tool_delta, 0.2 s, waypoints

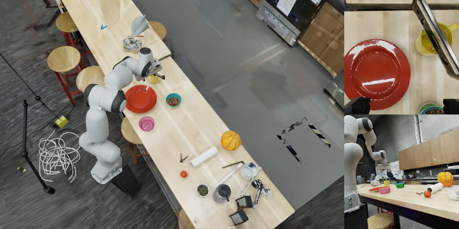R -161 1456 1043, 1 100 1, 85 -1 52, 78. Camera 1684, 0 89 45, 100 0 0

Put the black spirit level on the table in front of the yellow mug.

R526522509501500486500
